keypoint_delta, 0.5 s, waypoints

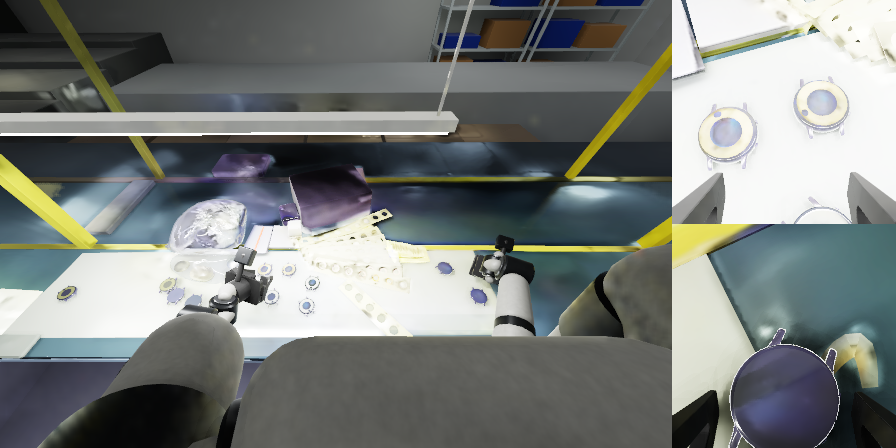R 490 671 436, 29 79 53, 88 0 -47, 62. L -219 596 371, 26 59 76, 94 0 -33, 57. Base. Camera 685, 0 72 70, 100 1 0

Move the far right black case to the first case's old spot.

R500500500496500502504500498 L501499500506497500498498503 B500500500
